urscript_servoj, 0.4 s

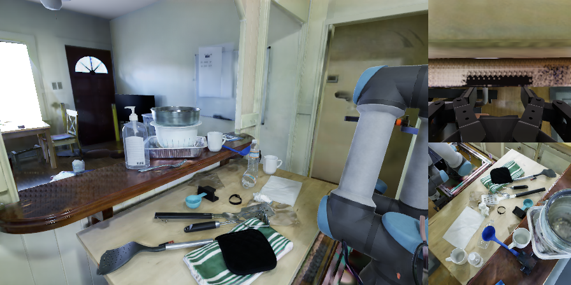R joints -276 -68 154 -174 -71 -96, 184 -296 -106, 33 0 -94, 0 -100 0, 62. Camera 93 646 525, 62 -73 -28, -76 -65 2
servoj([-4.8191, -1.1880, 2.6965, -3.0449, -1.2362, -1.6815])
rq_move(70)

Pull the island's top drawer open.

servoj([-4.8321, -1.2556, 2.6980, -2.9752, -1.2395, -1.6956])
